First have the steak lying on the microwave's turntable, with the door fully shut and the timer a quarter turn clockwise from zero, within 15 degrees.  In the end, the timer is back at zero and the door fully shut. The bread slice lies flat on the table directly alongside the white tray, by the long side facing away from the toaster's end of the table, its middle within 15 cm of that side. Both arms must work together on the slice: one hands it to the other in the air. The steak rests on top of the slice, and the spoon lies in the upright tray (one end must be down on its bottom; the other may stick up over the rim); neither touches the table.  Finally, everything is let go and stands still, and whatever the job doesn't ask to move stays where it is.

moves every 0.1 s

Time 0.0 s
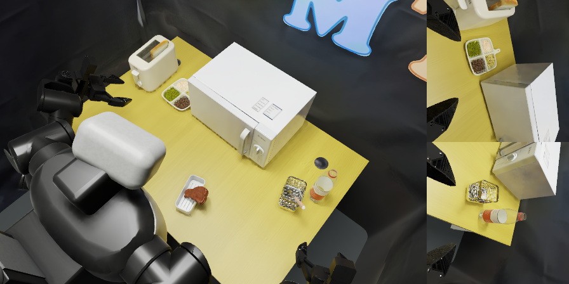C560 R583741297524558578595501470093e491734244 L420740444573557537544502410092e366731344

R499501503499499500500e500500500
R494505511497496499500e500500500
R487510523495492498500e499500500
R480515533493488497500e499500500
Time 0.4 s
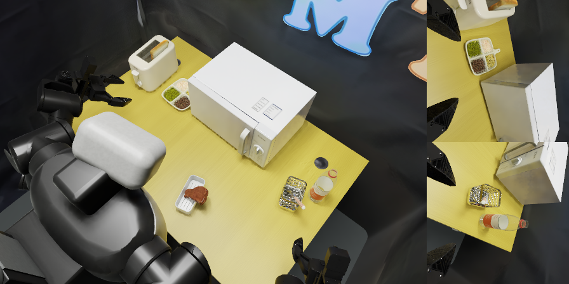C560 R580744303519562576597498477093e491734244 L420740444573557537544502410092e366731344

R472519541491485497500e499500499
R462522546489482496500e499500499
R452525550489478495500e498500499
R444528551489476494500e496500498
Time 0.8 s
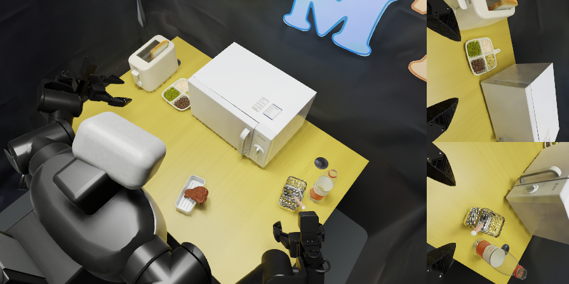C560 R564753322505572569599490504093e490734244 L420740444573557537544502410092e366731344

R436529549489475494500e496500498
R427528546490474494500e495500498
R421527541491473493500e493500497
R417526534493473494500e492500496
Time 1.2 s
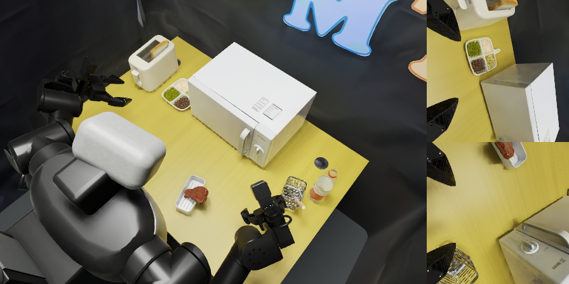C560 R536765339489582557590483541093e488734243 L420740444573557537544502410092e366731344

R416523526495474495500e492500495
R418519518496475495500e492499494
R423516512497477495500e493499495
R431512507498481496500e494499496
